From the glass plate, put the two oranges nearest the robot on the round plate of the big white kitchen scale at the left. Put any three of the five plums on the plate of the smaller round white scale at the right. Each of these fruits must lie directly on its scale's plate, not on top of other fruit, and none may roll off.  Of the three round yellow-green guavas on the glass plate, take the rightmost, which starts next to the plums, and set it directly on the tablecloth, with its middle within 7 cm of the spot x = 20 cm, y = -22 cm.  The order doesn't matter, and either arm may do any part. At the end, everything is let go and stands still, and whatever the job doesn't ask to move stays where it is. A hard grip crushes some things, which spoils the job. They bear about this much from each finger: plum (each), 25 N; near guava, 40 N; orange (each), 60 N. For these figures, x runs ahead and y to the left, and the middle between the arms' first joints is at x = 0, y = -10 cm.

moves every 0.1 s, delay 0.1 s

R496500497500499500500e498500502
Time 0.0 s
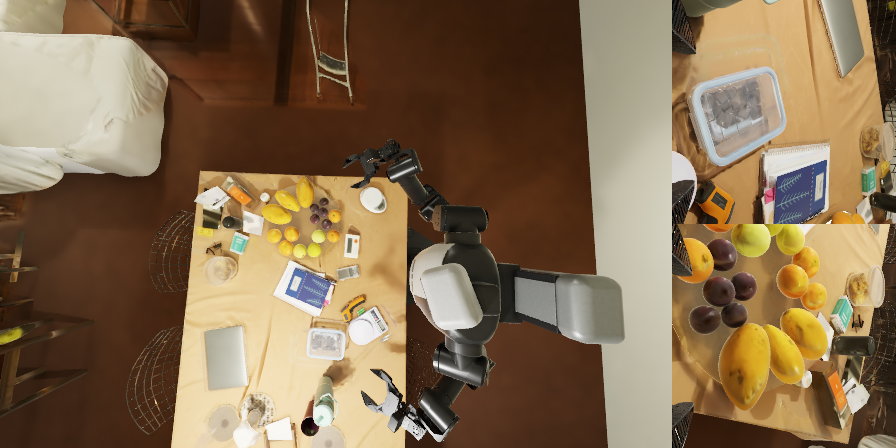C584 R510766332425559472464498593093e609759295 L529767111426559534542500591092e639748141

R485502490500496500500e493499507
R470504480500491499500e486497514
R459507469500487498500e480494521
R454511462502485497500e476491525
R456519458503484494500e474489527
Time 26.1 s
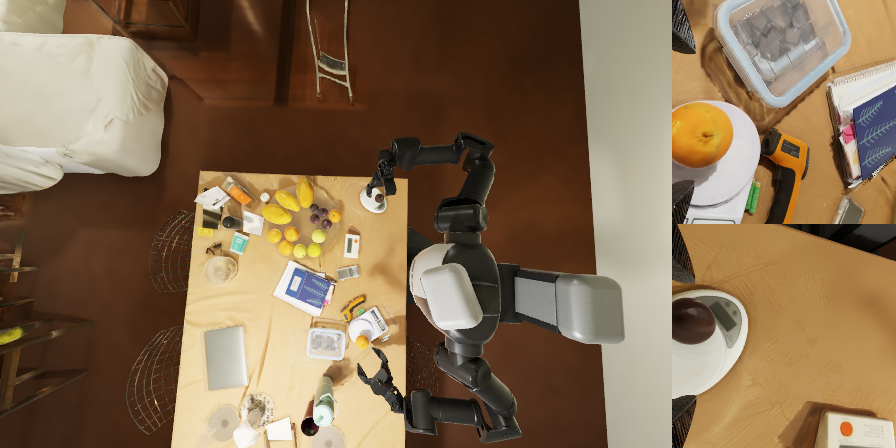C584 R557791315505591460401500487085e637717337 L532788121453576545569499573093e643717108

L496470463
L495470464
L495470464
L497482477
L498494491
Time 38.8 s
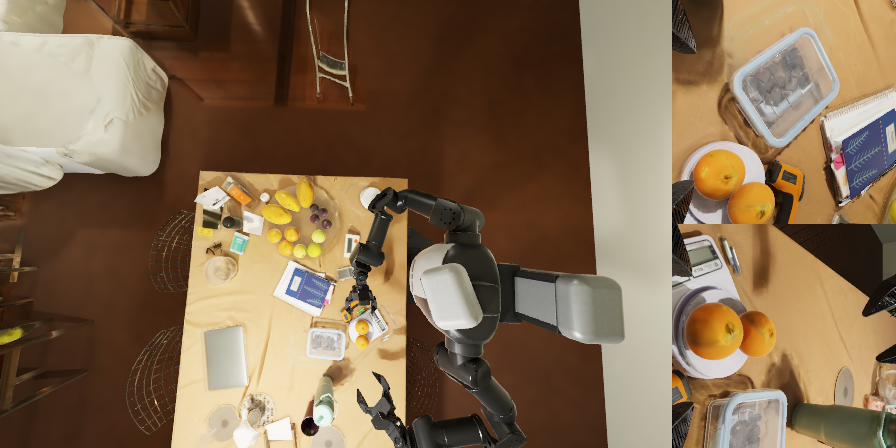C584 R530786172504549413400501496092e566746302 L530776107453577544568500573093e641714105

R487478523
R494491506
R501498500
hold
hold
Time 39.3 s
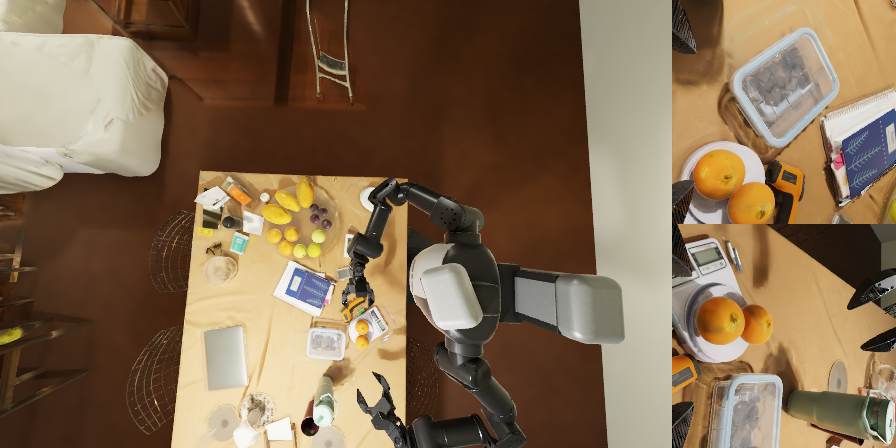C584 R527780178503549413400500496092e565741310 L530776107453577544568500573093e641714105

hold
R481515519506502500500e498496504
R436549574522509501500e492485515
R387570647538519500500e487471527
R419539607525515500500e491479519
R425517623523519498500e493477519
R431511655527524493500e493473521
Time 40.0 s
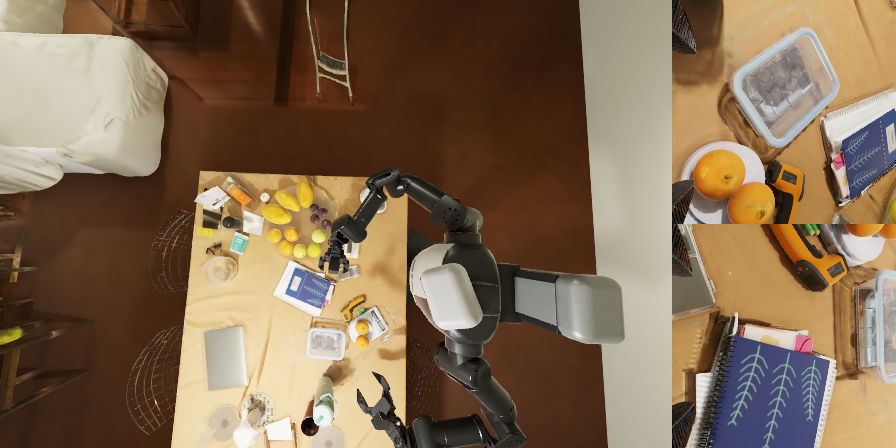C584 R494803228492582443401502517092e562733318 L530776107453577544568500573093e641714105

R443501615518520498500e496479517
R476492554507510499500e497489508
R494499523503505498500e499496503
R493498515502503501500
hold
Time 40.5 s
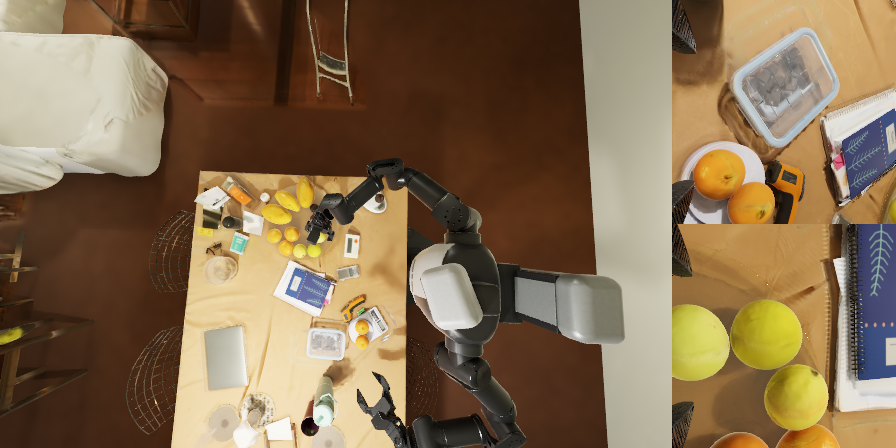C584 R478802265484591462408500539092e561727323 L530776107453577544568500573093e641714105

hold
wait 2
R499507500
R498513500
R498516500
R499512500
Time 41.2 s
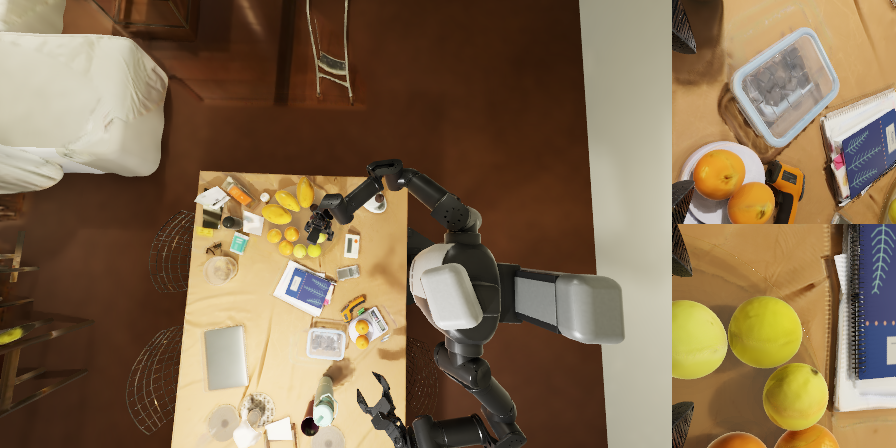C584 R477806264484591462408500538092e561728322 L530776107453577544568500573093e641714105

R500512501
R500514501
R501516501
R501516500
R501516500
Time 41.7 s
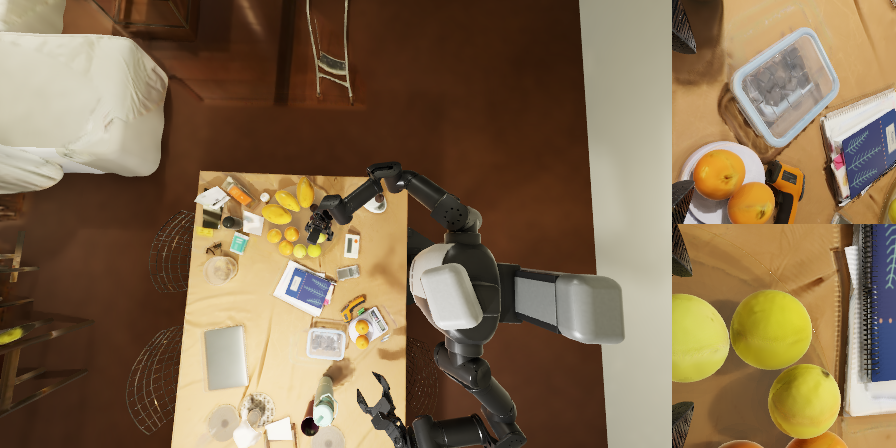C584 R477813264484591462408500538092e561730320 L530776107453577544568500573093e641714105

R501516500
R500516501
R500517501
R501511501
R502504500501500499494
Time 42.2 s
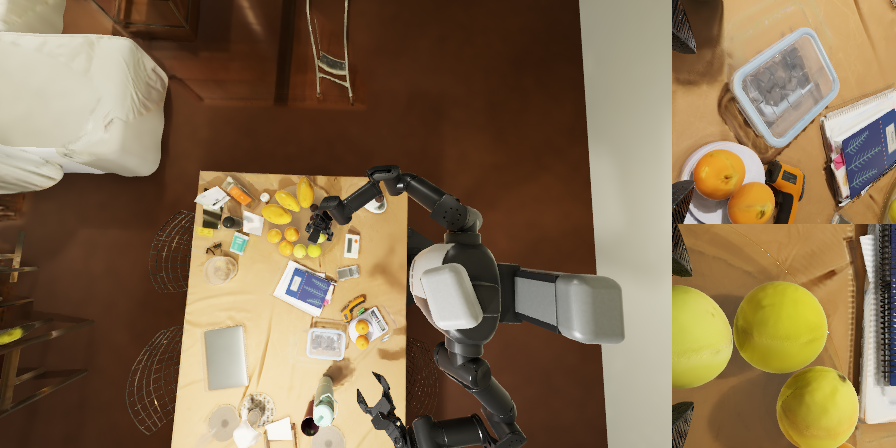C584 R477819264484591462408500538092e561732318 L530776107453577544568500573093e641714105

R500500500501500500494
R499500499500500500487
R499500500500500500487
R499500500500500500487
R499499500500500500487
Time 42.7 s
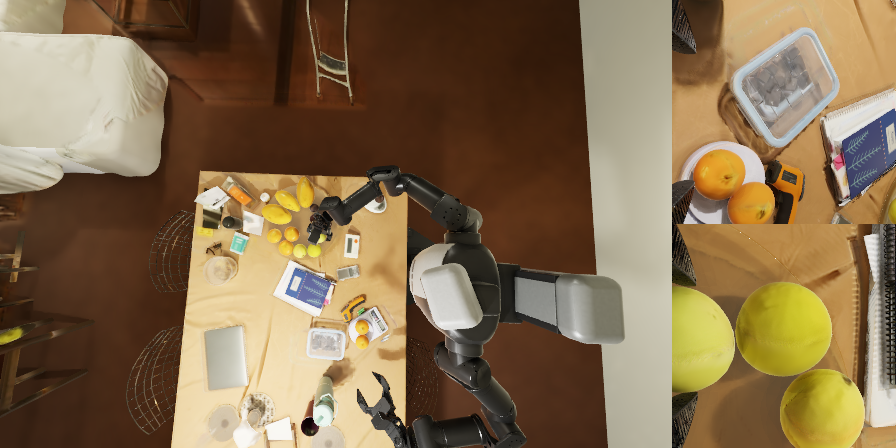C584 R477819265484591463408500539076e561732318 L530776107453577544568500573093e641714105

R500500500500500500487
R500500500500500500487
R500500500500500500487
R500500500500500500487
R500500500500500500487
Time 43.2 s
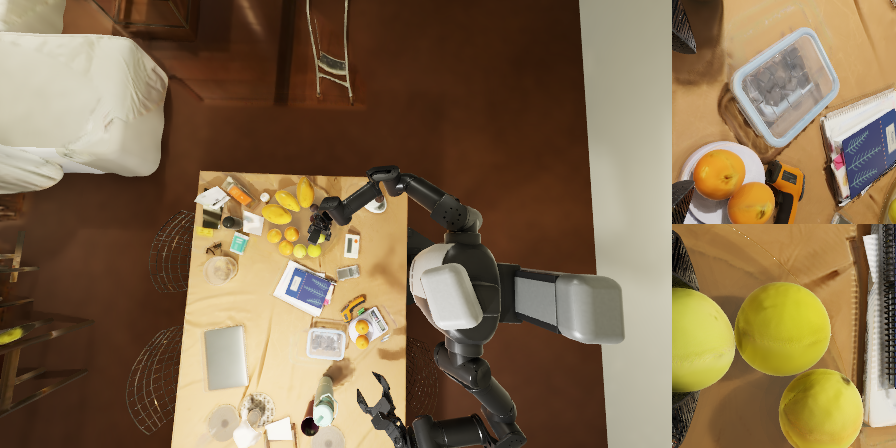C584 R477819264484591462408500538069e561732318 L530776107453577544568500573093e641714105

R500500500500500500494
R500500500500500500494
R500485500500500500494
R500470500500500500504
R499452498
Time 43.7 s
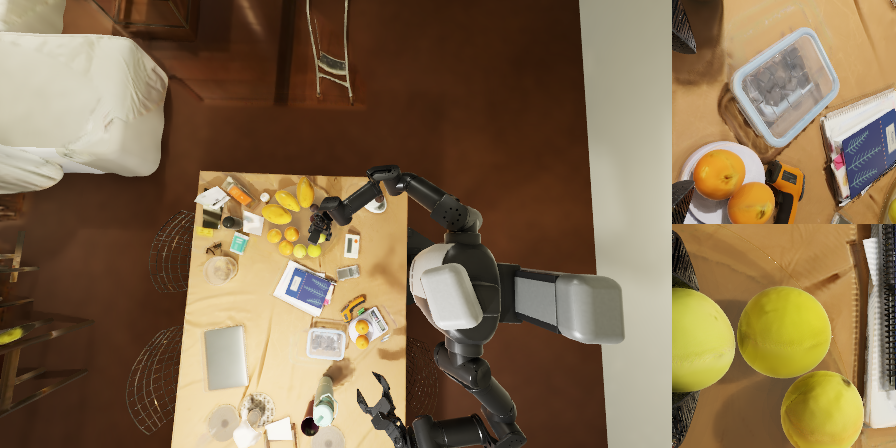C584 R478814265485592463408501539069e561730320 L530776107453577544568500573093e641714105

R502443497
R508440496
R512440495
R507464496
R500486497
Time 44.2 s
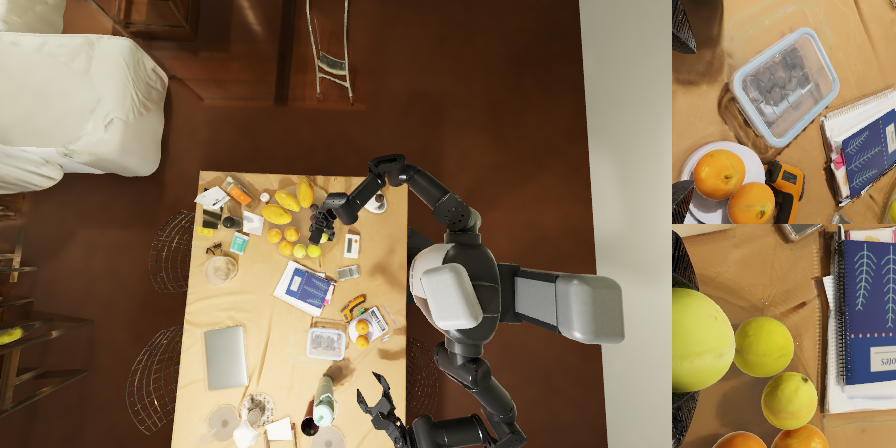C584 R481789264484591463408500539069e561723326 L530776107453577544568500573093e641714105

hold
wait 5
R507503499501497501500e503500503
R524512495503488502500e512501509
R551524489505477503500e522501516
R582532482505468501500e531500522
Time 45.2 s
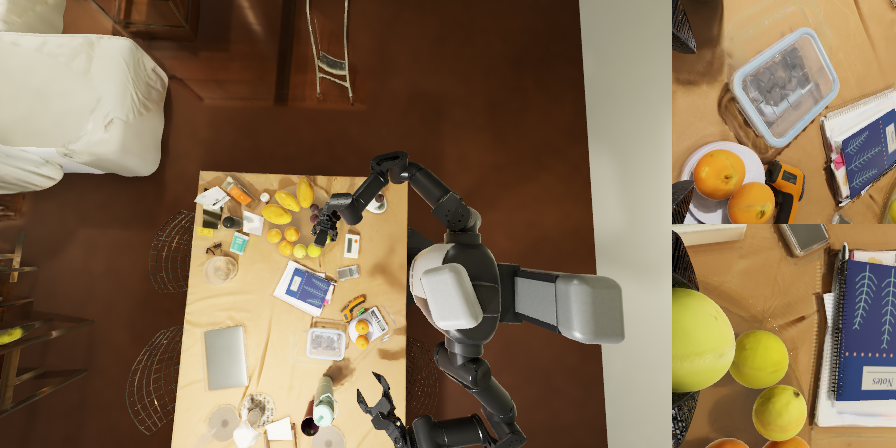C584 R491792261487592463403495522069e566722330 L530776107453577544568500573093e641714105

R608532477504463499500e536497524
R624525476501461496500e537494523
R625514478498464494500e534491520
R605505485497472494500e527490516
R569500491497483495500e517493509
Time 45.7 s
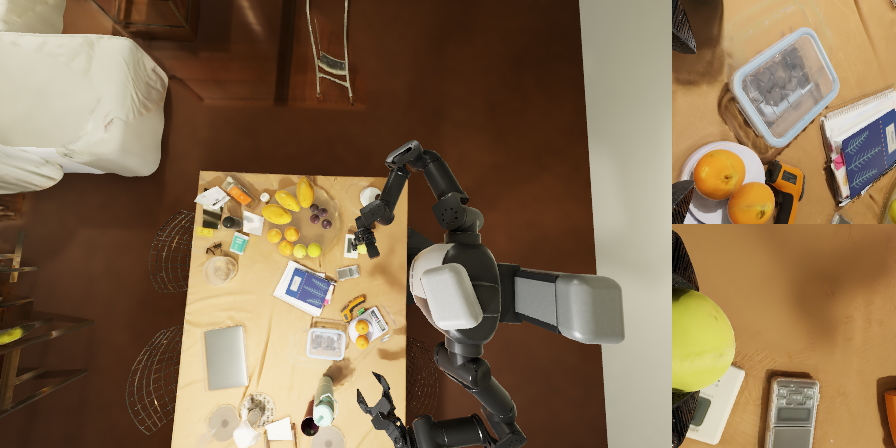C584 R550802249516592464410499457069e581719340 L530776107453577544568500573093e641714105

R528499497499493498500e507498503
R506500500
hold
hold
hold
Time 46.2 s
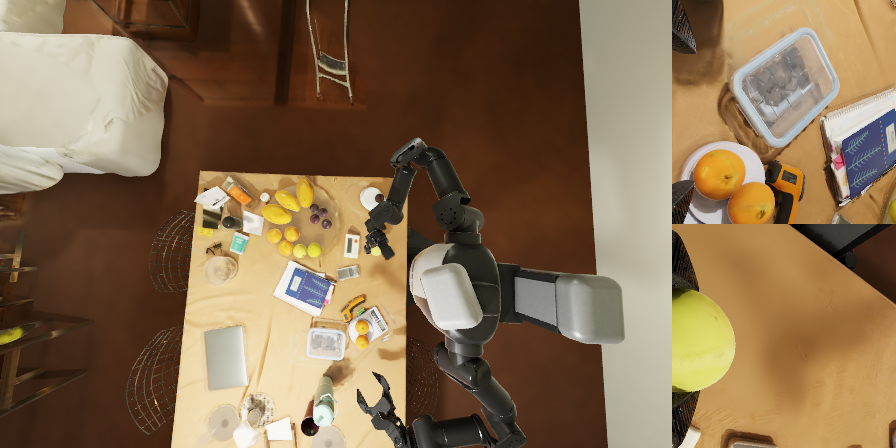C584 R554801249519591464411500454069e584718341 L530776107453577544568500573093e641714105

R499506499
R499512499
R501516500
R502516500
R501516500
R501515500
